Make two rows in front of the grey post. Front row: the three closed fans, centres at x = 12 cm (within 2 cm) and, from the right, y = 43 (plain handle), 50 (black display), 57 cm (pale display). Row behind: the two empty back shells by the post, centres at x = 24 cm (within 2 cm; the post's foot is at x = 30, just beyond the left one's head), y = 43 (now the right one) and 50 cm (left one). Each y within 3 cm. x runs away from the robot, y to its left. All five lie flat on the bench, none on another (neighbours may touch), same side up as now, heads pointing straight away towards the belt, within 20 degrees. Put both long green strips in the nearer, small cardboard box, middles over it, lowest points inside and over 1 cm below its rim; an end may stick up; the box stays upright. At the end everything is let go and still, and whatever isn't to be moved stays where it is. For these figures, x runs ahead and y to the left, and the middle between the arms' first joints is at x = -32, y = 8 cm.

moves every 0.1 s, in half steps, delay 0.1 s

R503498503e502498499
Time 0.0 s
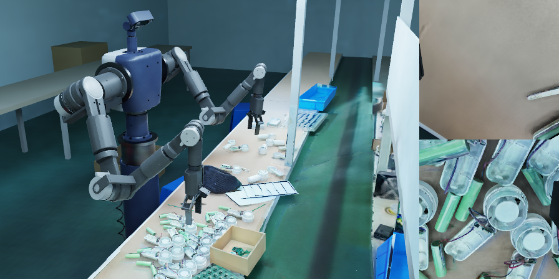C520 R485697573497600500463499407074e426662569 L558684769493600505534508406075e510658764

R520492514500498496500e511494502 L501500508
R535488530502492493500e518490502 L501500508
R547482546503490490500e527482503 L500498504
R559476561503486490500e533476503 L500498504
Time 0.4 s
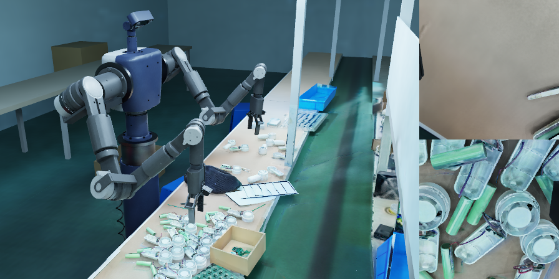C520 R489696577499600501467501406074e428661569 L558684769493600505534508406075e510658764

R564472574502484489500e540470504 L501500504
R567468588504482488500e542466504
R564466602506480487500e546460502
R559464612506480487500e548452501
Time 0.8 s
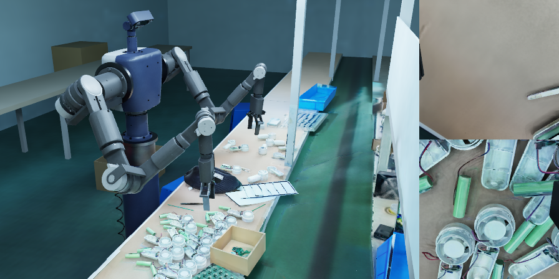C520 R501692594506600505479506402074e435655569 L558684769493600505534508406075e510658764

R547466619505478492500e550446503
R533468622506478493500e552440502
R518474622505480496500e549436501
R505478616504484499500e550428503
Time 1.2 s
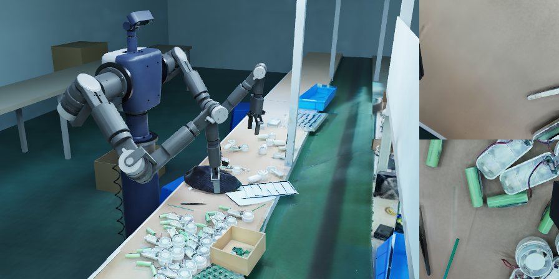C520 R508687621510599513494513401074e444644569 L558684769493600505534508406075e510658764

R490486606503486503500e548424501
R477494592500488506500e546418502
R470498573496494508500e541414502
R463504556495498510500e537412503
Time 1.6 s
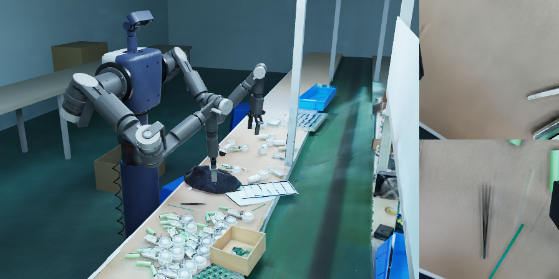C520 R504687643504599517501517401074e453629569 L558684769493600505534508406075e510658764

R461512538493502511500e531410503
R465514515489508511500e527408503
R467516497487512511500e523408504
R473516485486516509500e517410506
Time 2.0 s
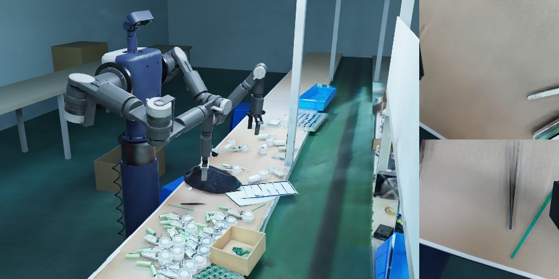C520 R493691650494599513495512401074e459612569 L558684769493600505534508406075e510658764

R481514473486520507500e513412506
R489510464486522507500e509416507
R494508455485522506500e505422509
R502504454485522501500e503428509
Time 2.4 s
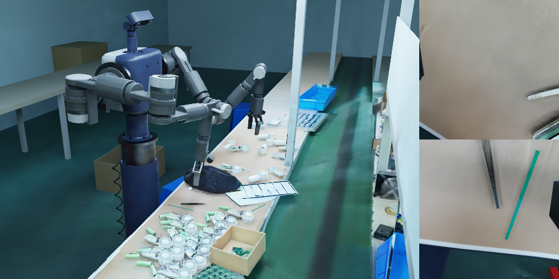C520 R487695644487599506478503403074e461595570 L558684769493600505534508406075e510658764

R507502455487522500500e499434509
R511498460489518500500e499444509
R513496465490514497500e499456509
R510496475492512496500e498466507
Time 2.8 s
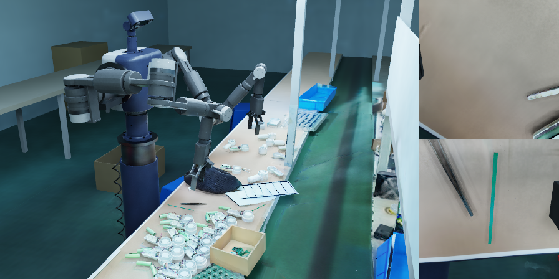C520 R487696636485599500462495408074e461583571 L558684769493600505534508406075e510658764

R510494486495506498500e500478506
R509494497e502490506
R507494502
R508494504
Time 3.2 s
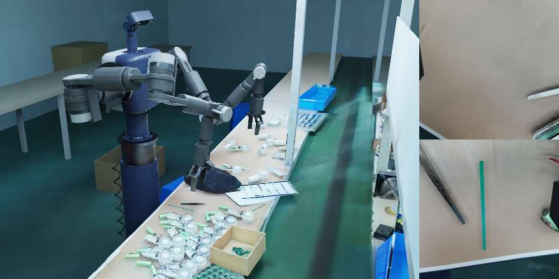C520 R487696633485599498458492410074e461580571 L558684769493600505534508406075e510658764

R508496504
R508496504
R507494502
R505496502
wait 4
R498500501500500500460 L502500499500492500500
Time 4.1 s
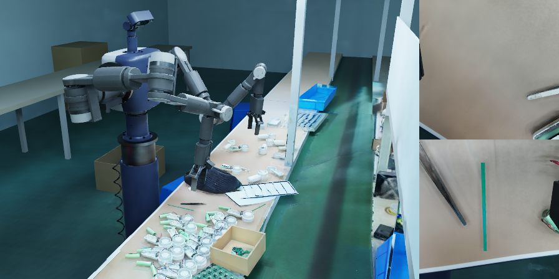C520 R488696633486599498458492409074e461579572 L558684769493600505534508406075e510658763

R496500500503500501460 L503500497502484499500
R484500504507500506460 L511500477500456496500
R473500508509500512476 L521498458501430491500
R464508511512500515495 L530498431500422494500
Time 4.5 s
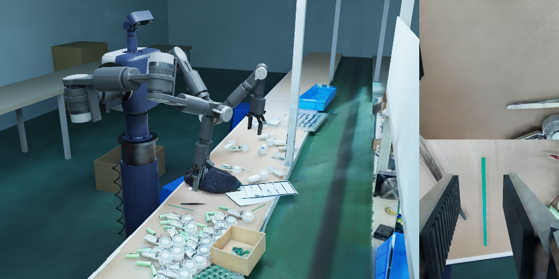C520 R486695634483599500459493409022e460580570 L560684768494600506558508419075e510657760

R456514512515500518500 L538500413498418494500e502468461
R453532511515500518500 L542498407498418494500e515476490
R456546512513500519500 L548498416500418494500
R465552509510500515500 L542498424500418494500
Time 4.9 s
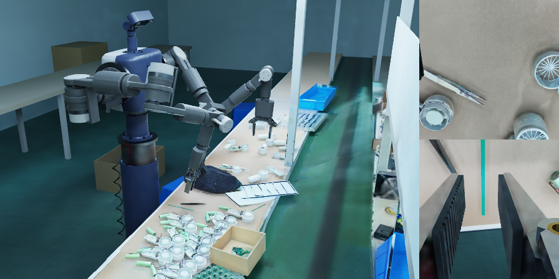C520 R477700637471595510460498408019e459588567 L568684750496600502596504474075e509651752

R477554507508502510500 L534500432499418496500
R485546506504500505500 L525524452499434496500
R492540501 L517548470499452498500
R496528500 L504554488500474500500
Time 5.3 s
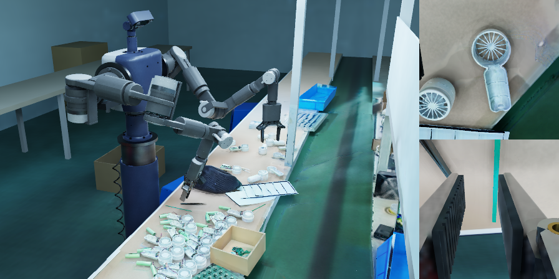C520 R473709638466593515460500408019e459597566 L576687738500600500595500531075e511648751

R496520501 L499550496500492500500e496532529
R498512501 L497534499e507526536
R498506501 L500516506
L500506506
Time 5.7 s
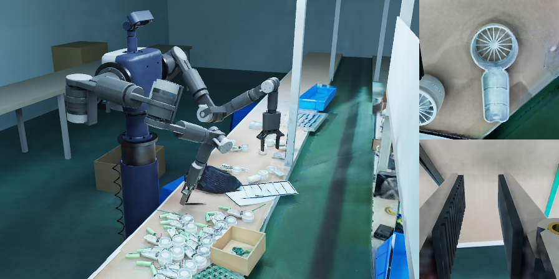C520 R473713638465593515460500408019e459599566 L576696735500600499592501538075e510653755

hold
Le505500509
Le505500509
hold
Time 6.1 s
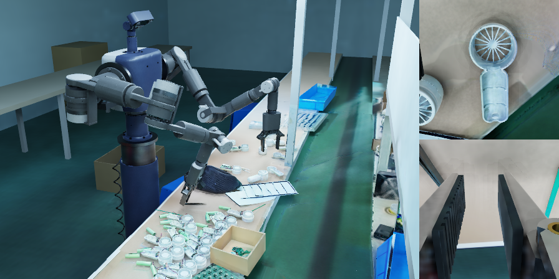C520 R473713638465593515460500408019e459599567 L576696735500600499592500538075e510653756

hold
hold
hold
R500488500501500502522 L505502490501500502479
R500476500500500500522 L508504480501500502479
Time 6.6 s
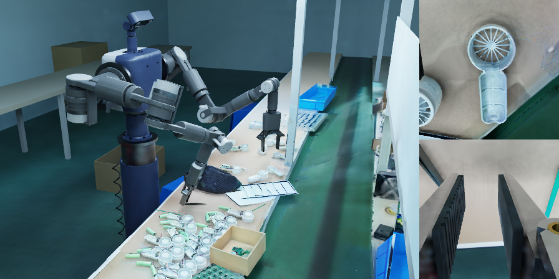C520 R473713638465592515460500408022e459599566 L576696735500600499592501538072e511653756

R503448497499502498515 L519528454500498500486e516490509
R502424495 L531552429e521482505
R517434472491498493500 L526568443503498501500
R529452451483498489500 L518576457
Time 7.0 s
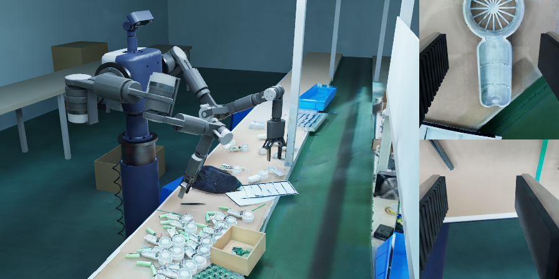C520 R473702636465593514460499408039e458592565 L581705724500600499592501540052e513651756

R530472442482498487500 L508566476
R530488438480498486500 L500550496
R521496458486500490500 L496530501
R511496479494500496500 L496516501e504510518
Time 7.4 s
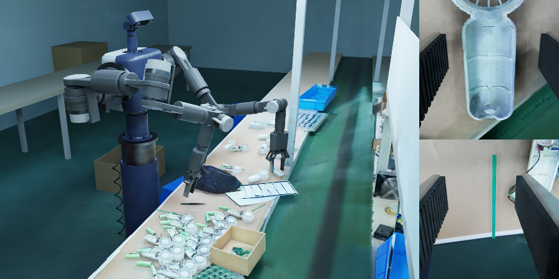C520 R479697625474596501461490409039e457583565 L583716720499600500592501540052e514650756

R504498492 L498506501e506506517
L502502506
hold
hold
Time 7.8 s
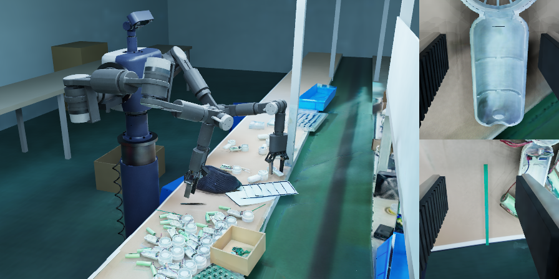C520 R480697623475597500461489409039e457582565 L582718719499600500592501540052e514651758

hold
R498500501500500500480 L500500500500500500472
R494500500500500500480 L500498500500500500472
R478500504505500507487 L500496500500500500481
R461500510509500512500
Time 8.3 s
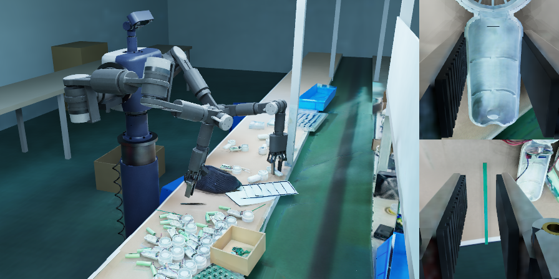C520 R479697624474597500461489409017e456583564 L582717719499600500592501540029e514651758

R447508511513500517500 L500482500
R433514514517500522500 L500466500
R435534514515500518500 L501444502499526498506
R439550514514500514500 L501428504497550499500e531484527
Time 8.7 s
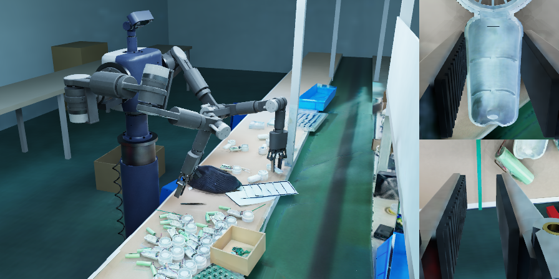C520 R467699626462592509462493408017e454588561 L582713720499600500593501536029e516650759

R453556511510500509500 L500446513497574499500e537490548
R466556506508502504500 L504470528501594497500
R480548503504500500500 L496488536501598497500
R490542502501500497500 L493498543499600498500
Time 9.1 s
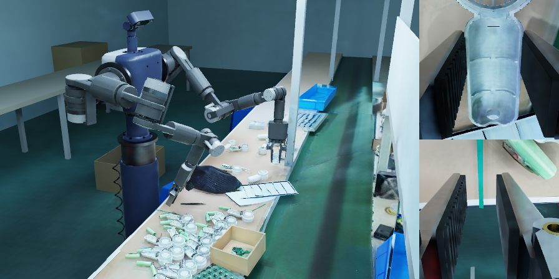C520 R459710628458589516462498407017e452597557 L581703722499600498597501474029e521649767

R494530502500502496500 L490502553502598499500
R496518501500500496500 L489500555502598499500
R497510499 L489502555501600497500
R498504501 L489502557501600497500
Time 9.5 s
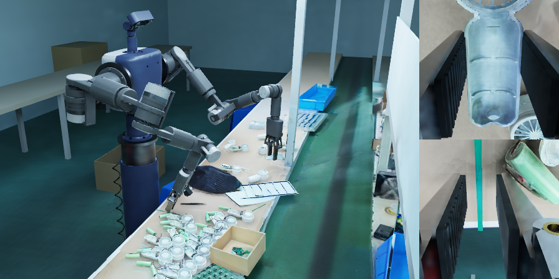C520 R459716628461591516462500407017e451599557 L578702731499600499549499413029e525652781

L490506553502596499500
L494510547502592499500
L494536536501568497500
L496560529501544497500e483524540
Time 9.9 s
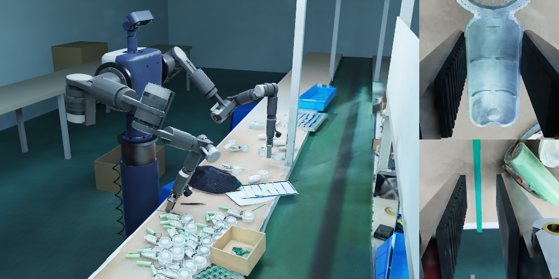C520 R458716628461591516463500407017e451600557 L576705740500600499479499402029e528652796

L494562519503522501500e479526518
L493554511
L495532504
L494516502
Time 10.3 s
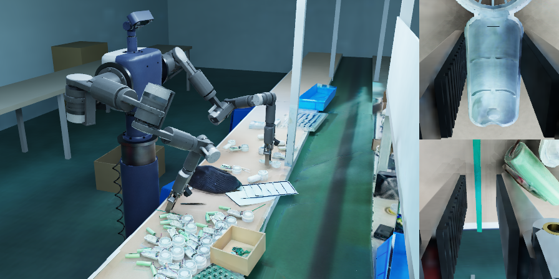C520 R458716628461591516462500407017e451600557 L575716744499600500465500406029e525656801

L498506501
hold
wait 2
R500502500500500500495
R501504502500500500495
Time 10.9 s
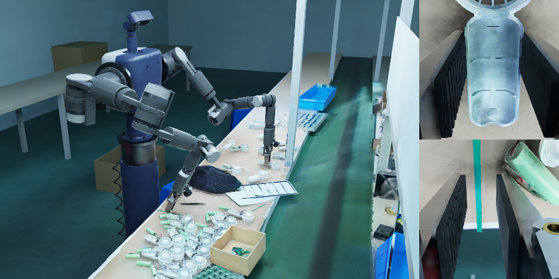C520 R458716628461591516462500407017e451600557 L575717744499600500465500406029e524657801

R501504502
hold
R500504500
R500506500
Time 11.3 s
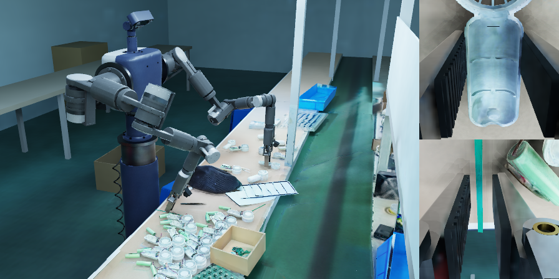C520 R458717629461591516463500407013e451600557 L575717744499600500465500406029e524657801

R500504500
R500504500
R500504500
R498504501
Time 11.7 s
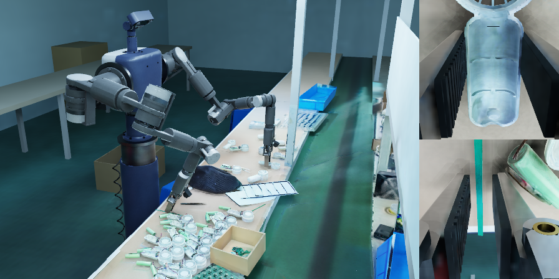C520 R458717629461591516463500407013e451601557 L575717744499600500465500406029e524657801

R500506500
R500506500
R500504500
R500500500
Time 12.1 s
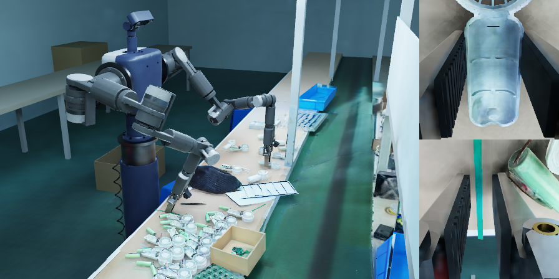C520 R458718629461591516462500407013e451601557 L575717744499600500465500406029e524657801

hold
R500500500
R501498497
R501496497
hold
R500502500
R500504500
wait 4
R500504500
R500506500
R500500500
R500500500
R500500500
R500498500
R499496498
hold
R502502499
R502506499
R500504500
hold
hold
hold
R500502500500500500493 L501500502500500500525
R500504500500500500493 L500498500500500500525
R501500497 L500484500500500500518
